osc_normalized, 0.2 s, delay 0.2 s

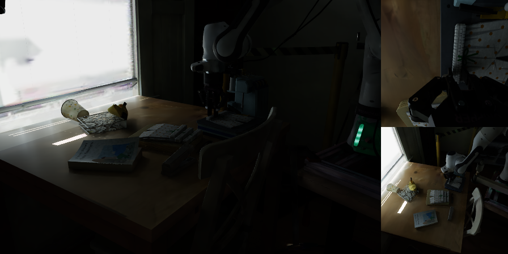R 499 260 74, 0 0 -100, -98 -20 0, 27. Camera -438 1104 449, 75 -58 -33, -62 -79 0

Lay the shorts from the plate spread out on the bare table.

[-0.003, 0.000, 0.087, 0.000, 0.000, 0.000, 0.13]
